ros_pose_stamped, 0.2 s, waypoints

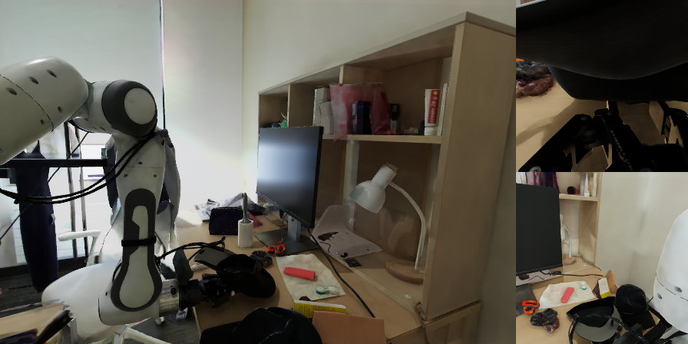R 559 122 35, 99 -14 -7, -14 -99 1, 37. Camera 225 -489 483, 55 82 -15, 83 -55 2
pose: {position: {x: 0.5586, y: 0.1223, z: 0.0355}, orientation: {x: 0.730, y: -0.050, z: 0.680, w: 0.051}}
gripper: {position: 0.0371}

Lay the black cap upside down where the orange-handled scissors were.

pose: {position: {x: 0.5614, y: 0.1264, z: 0.0476}, orientation: {x: 0.720, y: -0.049, z: 0.691, w: 0.045}}
gripper: {position: 0.0496}
